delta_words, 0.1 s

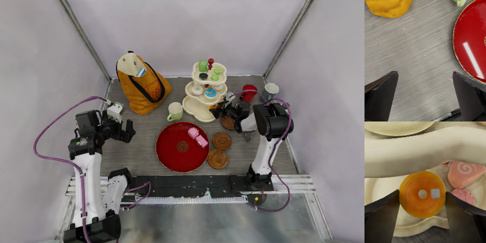R 181 795 555, -68 17 71, 73 3 69, 62. L -275 634 331, 32 61 72, 91 1 -41, 82. Camera 854, -2 87 50, 100 2 0

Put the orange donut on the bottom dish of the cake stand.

R left 5 down 1 away 8 tipaway 2 close 10 L open 1
